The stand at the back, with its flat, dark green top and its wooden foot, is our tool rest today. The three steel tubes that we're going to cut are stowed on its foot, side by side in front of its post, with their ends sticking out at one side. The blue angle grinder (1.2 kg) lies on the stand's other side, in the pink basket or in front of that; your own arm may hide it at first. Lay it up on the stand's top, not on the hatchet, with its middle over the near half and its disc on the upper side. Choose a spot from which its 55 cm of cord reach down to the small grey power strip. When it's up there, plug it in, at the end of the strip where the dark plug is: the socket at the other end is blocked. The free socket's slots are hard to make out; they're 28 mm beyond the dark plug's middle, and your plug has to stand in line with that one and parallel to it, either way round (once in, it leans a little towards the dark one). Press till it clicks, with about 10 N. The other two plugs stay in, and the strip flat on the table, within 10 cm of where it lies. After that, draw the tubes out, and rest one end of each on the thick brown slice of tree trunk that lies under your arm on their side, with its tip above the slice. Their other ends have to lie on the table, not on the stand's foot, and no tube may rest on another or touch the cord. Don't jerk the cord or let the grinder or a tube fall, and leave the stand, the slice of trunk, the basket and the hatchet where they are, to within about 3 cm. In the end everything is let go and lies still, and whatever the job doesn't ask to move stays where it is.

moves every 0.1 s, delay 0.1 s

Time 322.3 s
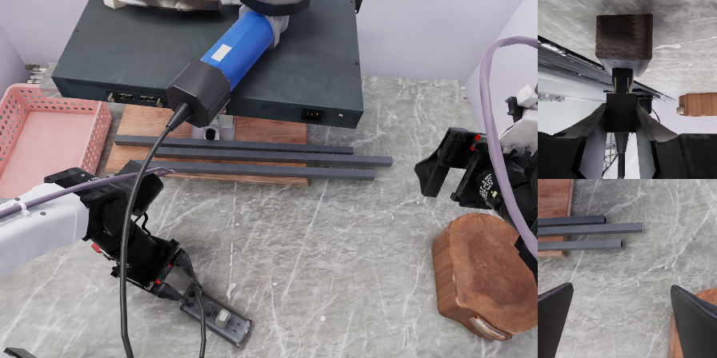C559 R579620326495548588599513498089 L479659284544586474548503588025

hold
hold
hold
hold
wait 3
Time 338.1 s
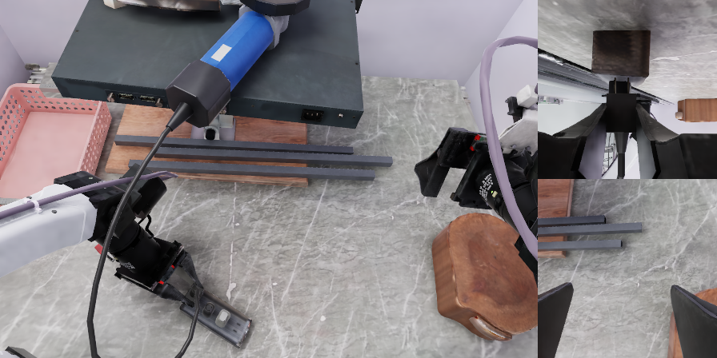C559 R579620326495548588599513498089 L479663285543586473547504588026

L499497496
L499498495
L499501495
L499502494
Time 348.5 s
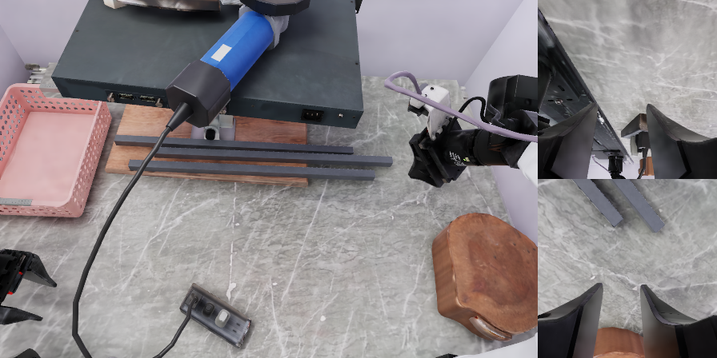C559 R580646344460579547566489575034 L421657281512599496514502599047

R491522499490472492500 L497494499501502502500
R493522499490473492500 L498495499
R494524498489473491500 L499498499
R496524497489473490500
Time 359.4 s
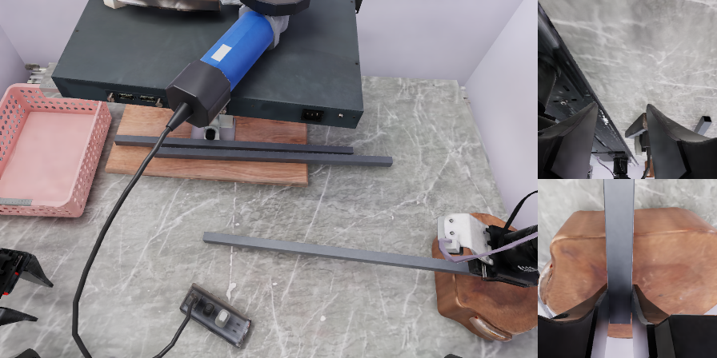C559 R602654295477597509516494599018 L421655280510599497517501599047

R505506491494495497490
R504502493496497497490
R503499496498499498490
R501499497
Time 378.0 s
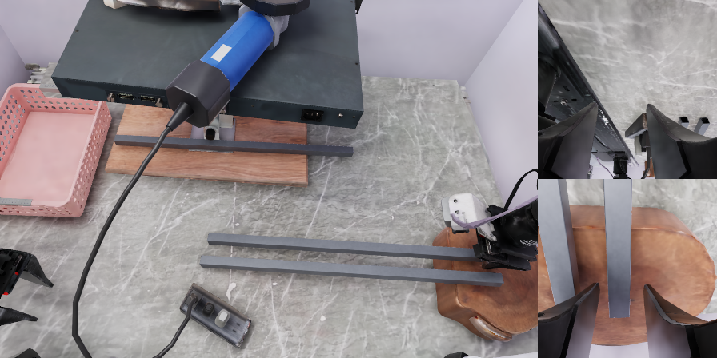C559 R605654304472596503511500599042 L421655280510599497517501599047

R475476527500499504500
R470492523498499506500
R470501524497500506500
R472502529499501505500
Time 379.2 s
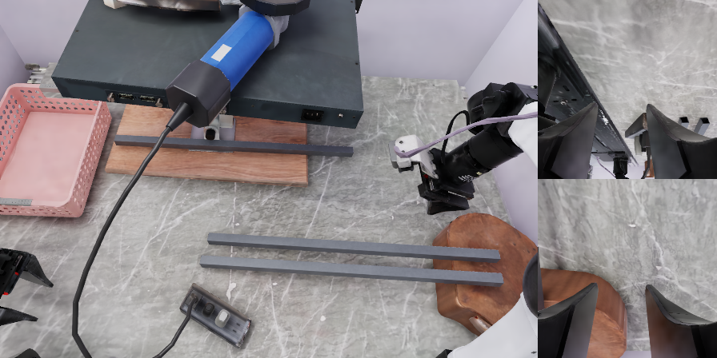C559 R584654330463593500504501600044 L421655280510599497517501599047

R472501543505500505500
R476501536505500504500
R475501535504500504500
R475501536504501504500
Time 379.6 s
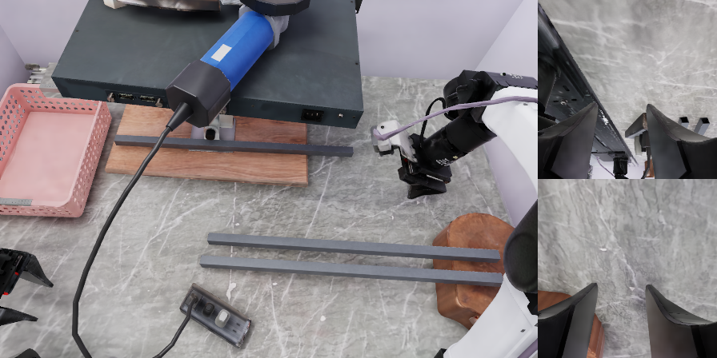C559 R578656339461592501504500600044 L421655280510599497517501599047

R472501543505500505500
R475501534504500505500
R475502533504500505500
R474500535504500505500
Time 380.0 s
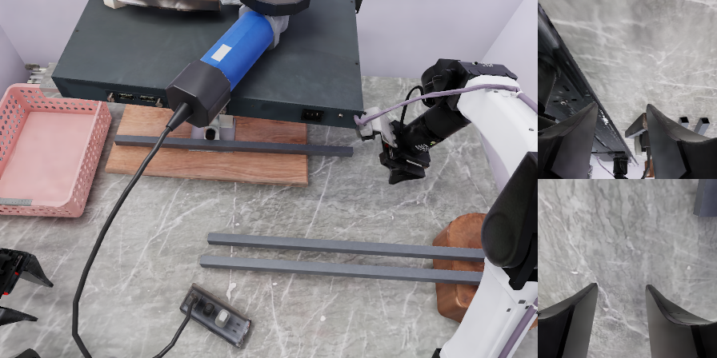C559 R571659349458591502503499600044 L421655280510599497517501599047

R471500540505499505500
R473500533504499505500
R476501527502499504500
R481499523502500504500
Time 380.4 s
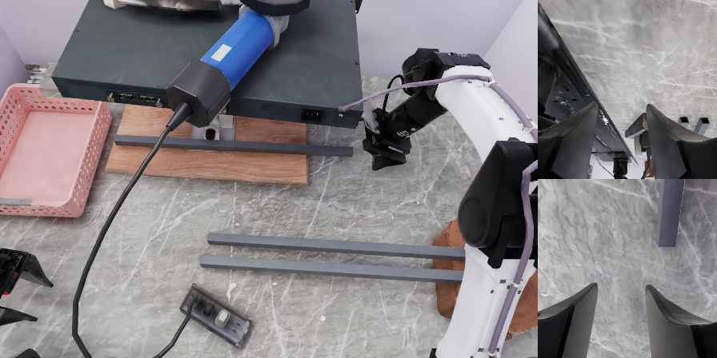C559 R564661358455589504501497600044 L421655280510599497517501599047

R483497523503500504500
R484498516501500504500
R485497512500500503500
R486496511
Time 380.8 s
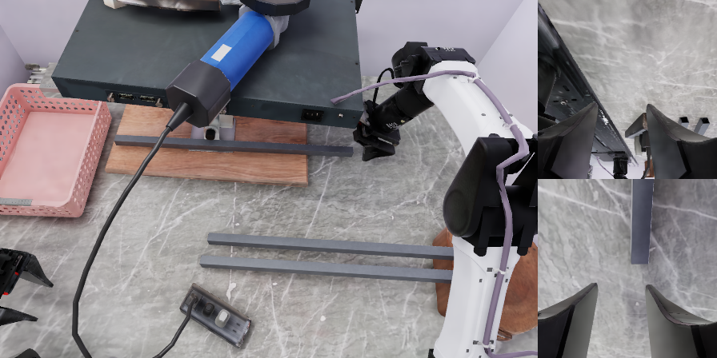C559 R561663365454588506501494600044 L421655280510599497517501599047

R487496508500500503500
R488496507
R489497506
R489497508
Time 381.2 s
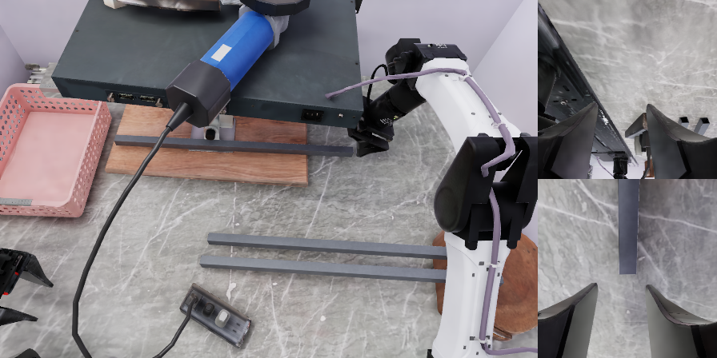C559 R559663368453588506501494600044 L421655280510599497517501599047

R490497506
R492496503
R494495501
R495494500
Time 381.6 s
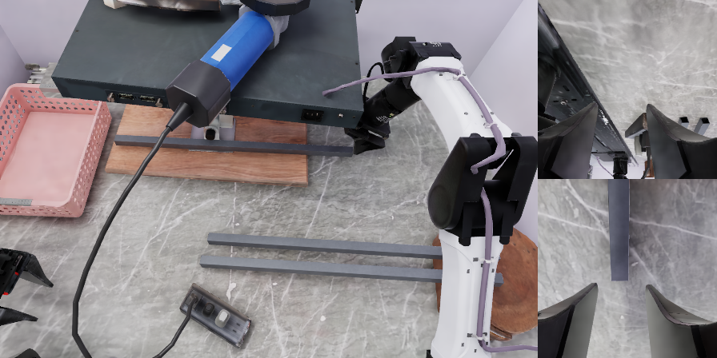C559 R557664370453588506502494600044 L421655280510599497517501599047

R495494501
R495494501
R495495501
R496497500
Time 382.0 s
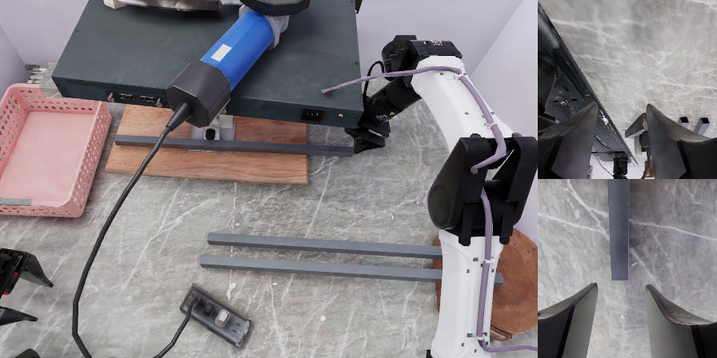C559 R557663370452587506502494600044 L421655280510599497517501599047

R497499500
hold
hold
hold
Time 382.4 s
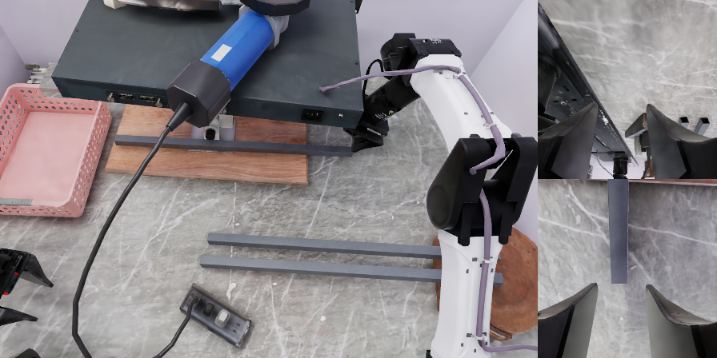C559 R556662370451587506501494600044 L421655280510599497517501599047

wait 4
R498509500
R496516500
R494522500
R494517502
R495513505503499500500
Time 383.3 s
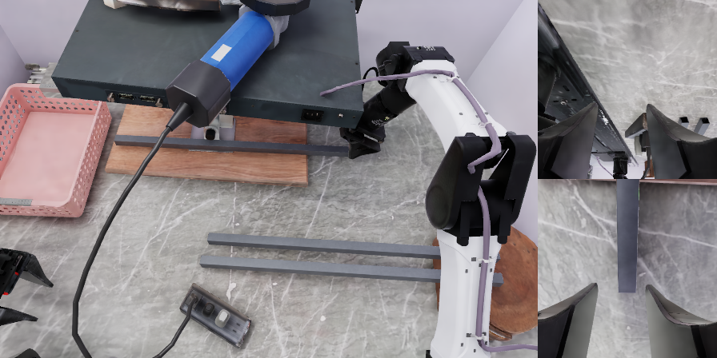C559 R555667368451587503501498600044 L421655280510599497517501599047

R496511506504500500500
R497513505
R497512504
R496508505503500500500
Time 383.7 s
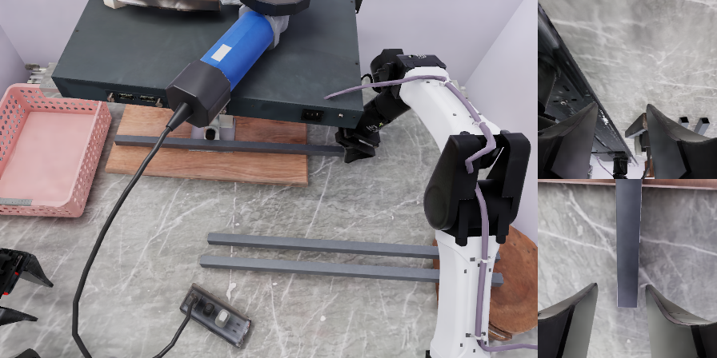C559 R554671368451587503501497600044 L421655280510599497517501599047

R496508505503500500500
R496510504
R498508503
R499507503
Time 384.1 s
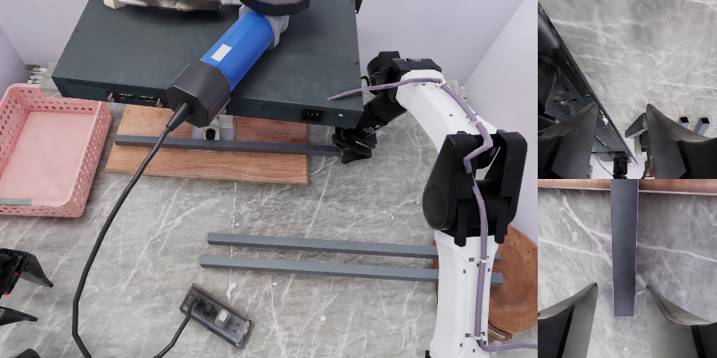C559 R553672369451587504501496600044 L421655280510599497517501599047

R500505502
R500504502
R500505501501500500460
R500504501501500500460
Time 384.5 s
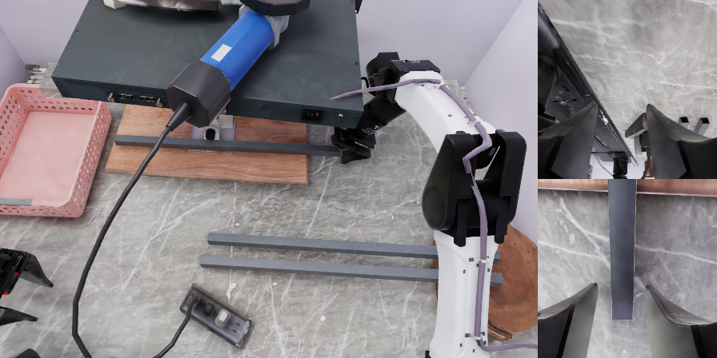C559 R552673369451587505501495600037 L421655280510599497517501599047

R500503501501500500469
R500502500501500500482
R500503500501499500482
R500503500501499500482
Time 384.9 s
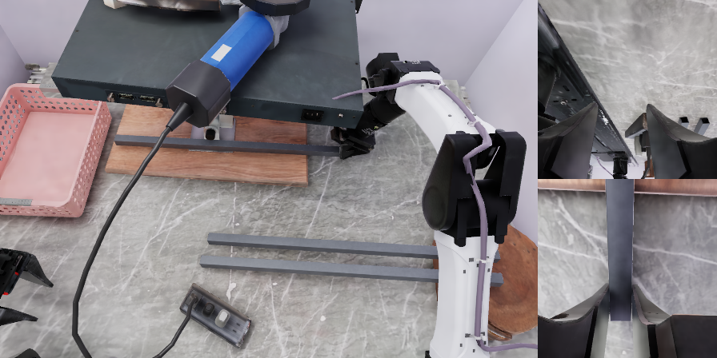C559 R552673369451587505502495600019 L421655280510599497517501599047

R500503500
R500502500
R500503500
R500503500
R500503500
R500503500
R500503500
R500503500
R510490496500500499490
R521477492499501498490
R531468483
R540459477499501497490
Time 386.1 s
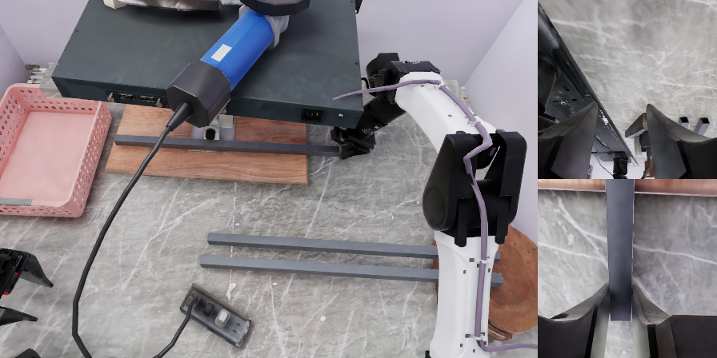C559 R553673369450587505502496600018 L421655280510599497517501599047

R547456469500501496490
R548454466502501495490
R538457470504500496490
R534460471505499497490
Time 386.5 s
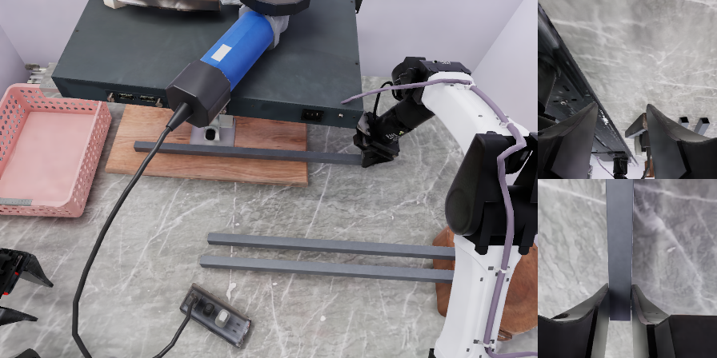C559 R564668360453588502506501600018 L421655280510599497517501599047

R532463471505498497490
R532467470504498497490
R534467468504498497490
R535467467504498497490
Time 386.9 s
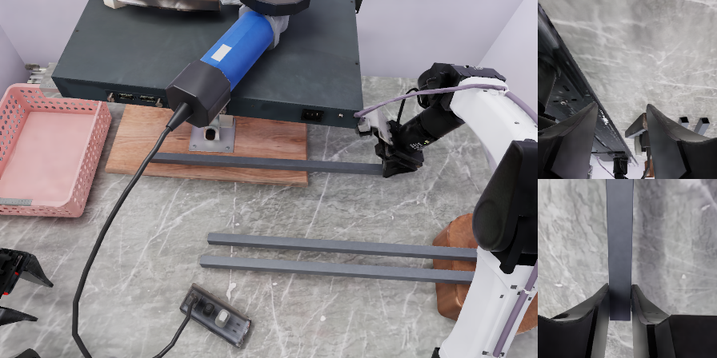C559 R573664352455589502507501600018 L421655280510599497517501599047

R534468466503498497490
R534468465503498497490
R534470463503498496490
R532472463502498496490
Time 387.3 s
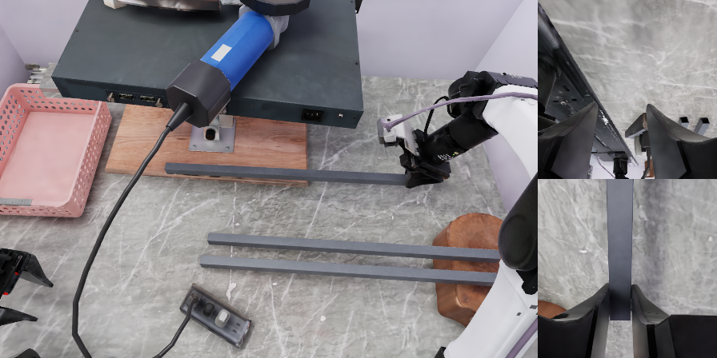C559 R582660343456590503509501600018 L421655280510599497517501599047

R533472461501498496490
R534472460501498496490
R532474461500498496490
R532474459500498496490
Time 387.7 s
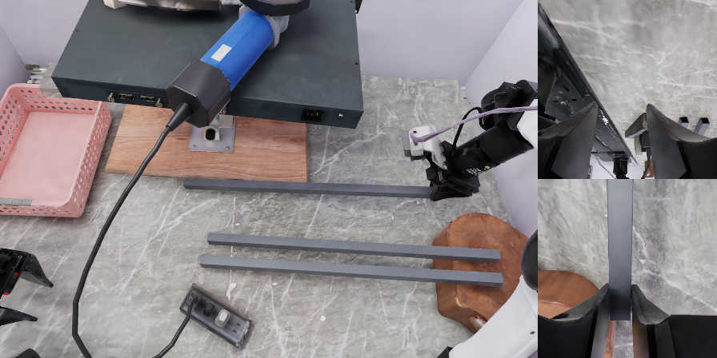C559 R592656334458591504511500599018 L421655280510599497517501599047

R531474458500498496490
R529476458499498496490
R527480458499498497490
R523484462499497497490
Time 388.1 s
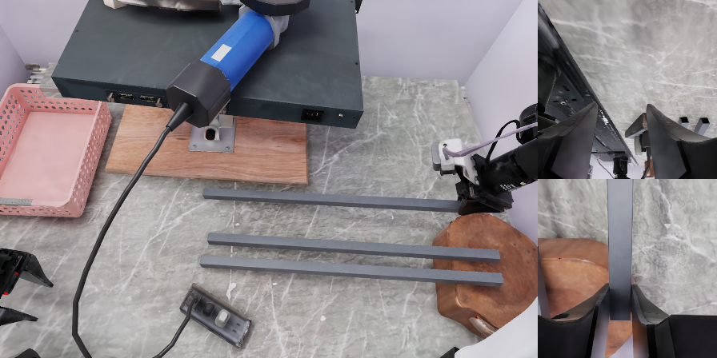C559 R601652325461592506513500599018 L421655280510599497517501599047

R519487466498496497490
R512493473498496497490
R507497480499495497490
R503500483499496497490
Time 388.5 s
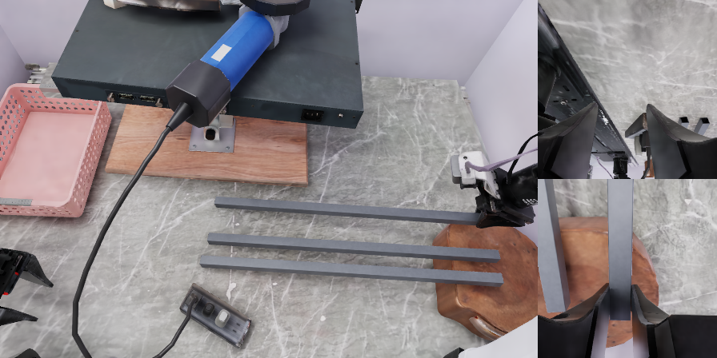C559 R606652319461592505515500599018 L421655280510599497517501599047

R504500487500495497490
R505499491501495496490
R505498492501495496490
R505499492501495496490
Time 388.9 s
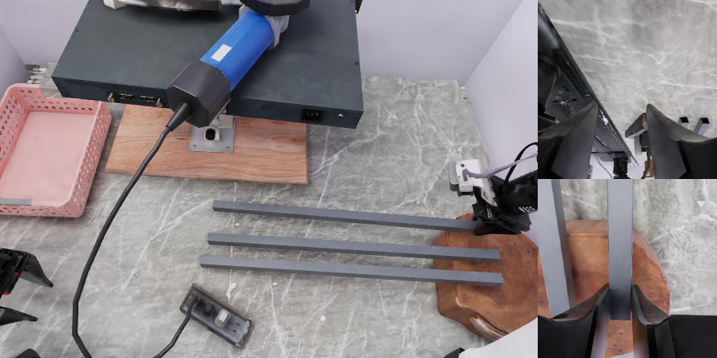C559 R606655317460592504515502599018 L421655280510599497517501599047

R505500492501495496490
R505497492501495496490
R505494492501496496490
R505493492500496496490
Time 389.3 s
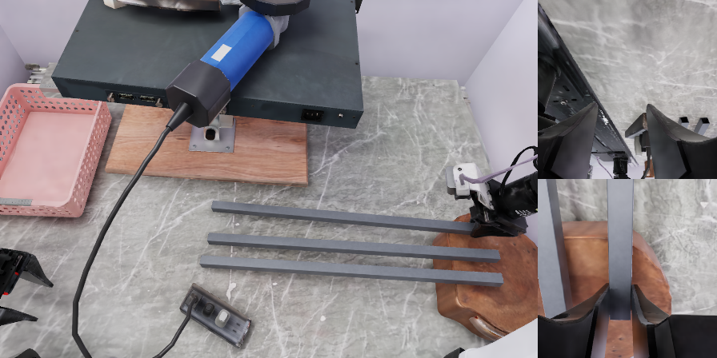C559 R606657317460592505514501599018 L421655280510599497517501599047

R505493492500496496490
R505493492500496496490
R505493492500496496490
R505493493500496496490
R505494493500496497490
R503496493499498498490
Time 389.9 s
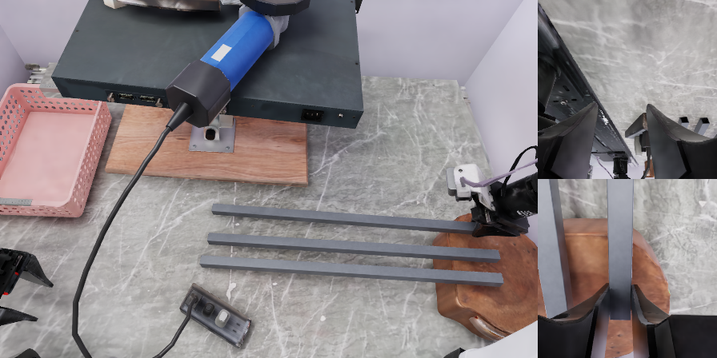C559 R606656317461592506512499599018 L421655280510599497517501599047

R502498494
R500500496
R500500498
hold
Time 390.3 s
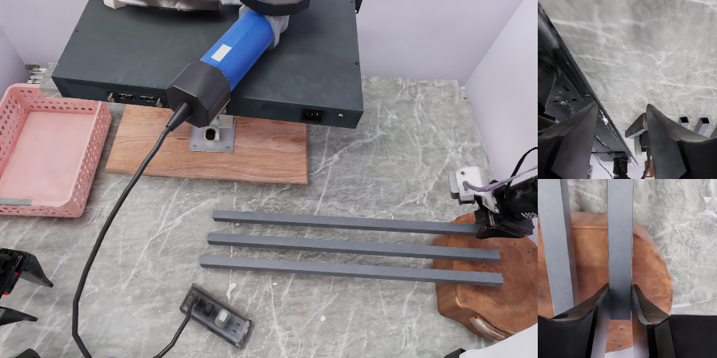C559 R607656315463593505511500599018 L421655280510599497517501599047

hold
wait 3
R499500501500500500522
R499500501500500500522
R500500501500500500521
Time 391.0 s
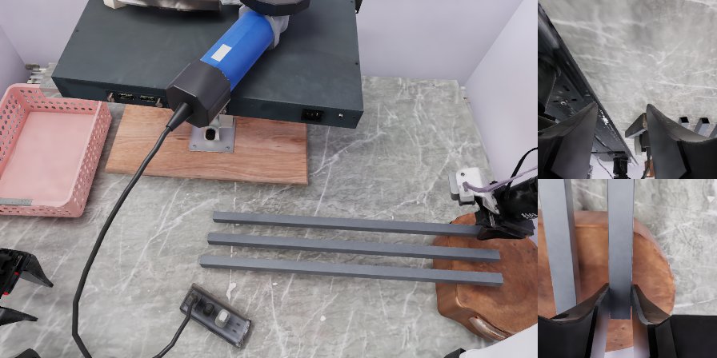C559 R607656314463593503510501599028 L421655280510599497517501599047

R499500504
R499500505
R499500505
R499500505
R499500505
R499500505
R500483505501502496500
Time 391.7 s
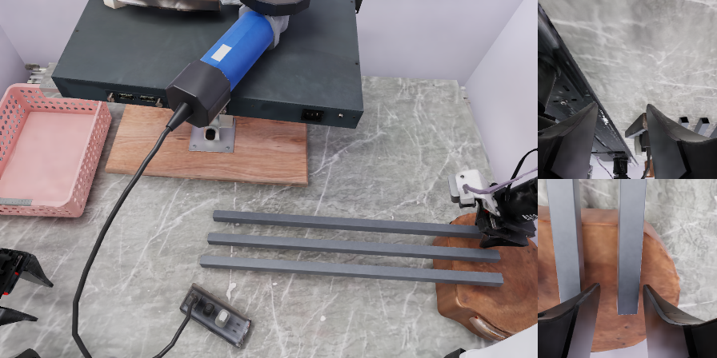C559 R607656314464593502509502600039 L421655280510599497517501599047

R501465504501501492500
R501449502500501488500
R499443494497500486500
R499461487494501489500
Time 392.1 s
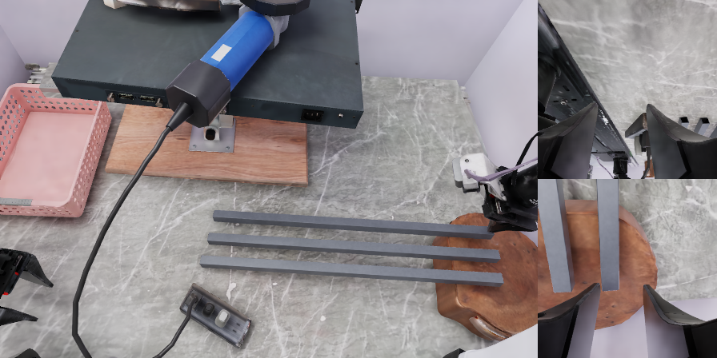C559 R608645319471595507510495599039 L421655280510599497517501599047

R499482483492501494500
R501499482491502497500
R502503486493501498500
R502503490495500498500
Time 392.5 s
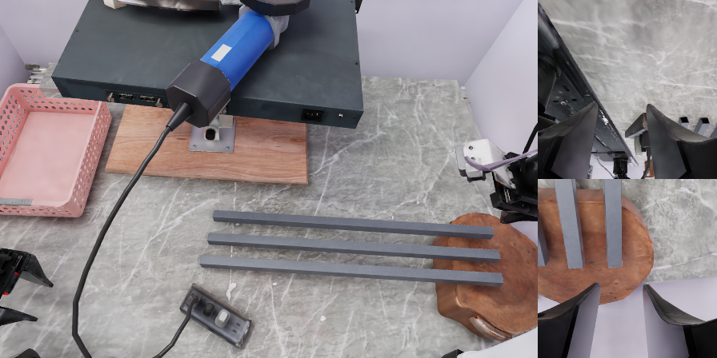C559 R607637317476597506511496599039 L421655280510599497517501599047

R502503491495500498500
R501503493496500499500
R500503495497500499500
R499503497
